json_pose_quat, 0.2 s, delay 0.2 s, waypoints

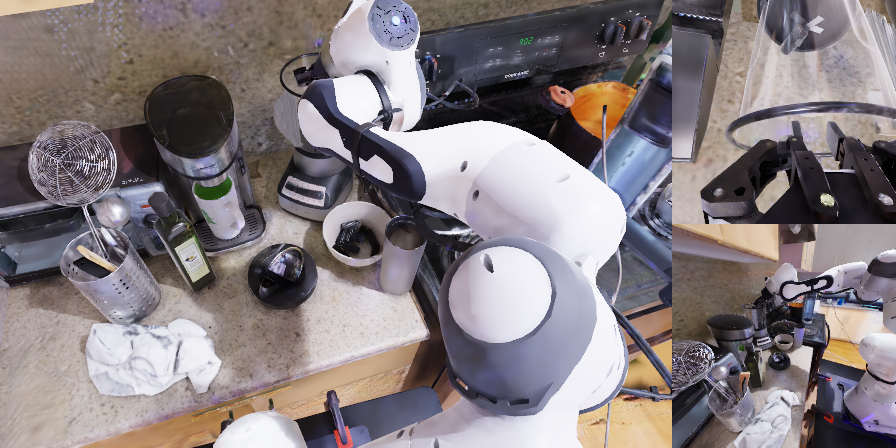R 709 -256 318, 73 10 -68, -14 99 0, 31. Camera -12 -60 832, 57 -18 -80, -31 -95 0
{"arm": {"position": [0.709, -0.256, 0.318], "rotation": [0.399, -0.065, 0.914, 0.026], "gripper": 0.031}}

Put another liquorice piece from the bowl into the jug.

{"arm": {"position": [0.653, -0.261, 0.367], "rotation": [0.398, -0.064, 0.915, 0.028]}}
